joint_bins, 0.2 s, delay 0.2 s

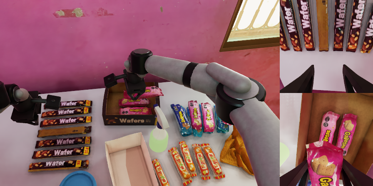R joints -84 6 -78 -61 16 37 -69, 533 20 151, 0 6 -100, 100 10 1, 45. L joints -92 59 -96 -74 15 0 -61, 456 372 164, 9 0 -100, -100 4 -9, 43. Camera 11 62 778, 64 -8 -77, -13 -99 0

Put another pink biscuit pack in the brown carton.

137 110 133 148 122 138 132 115 128 128 128 128 128 128 128 122
